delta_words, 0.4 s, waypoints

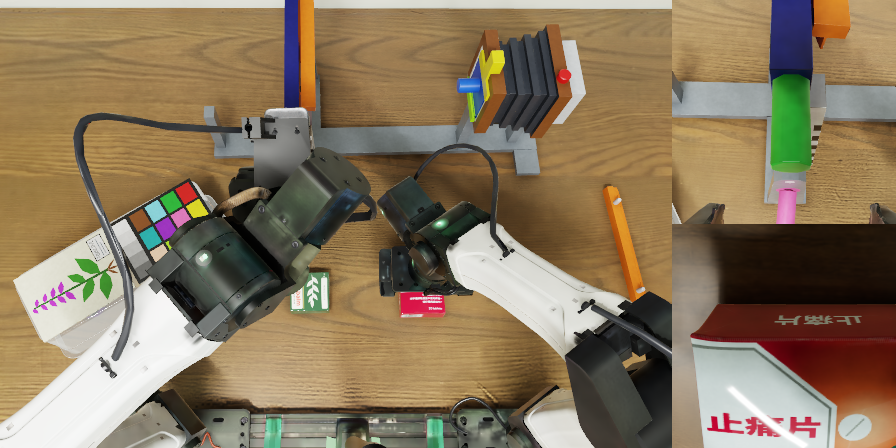R 132 844 199, -2 100 2, 100 2 1, 83. L -47 582 263, 0 65 76, 100 -4 3, 41. Camera 890, 1 94 33, 100 -1 0

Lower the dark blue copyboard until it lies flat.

R right 11 up 50 near 6 tipaway 9 open 1 L right 0 tipaway 0 close 1
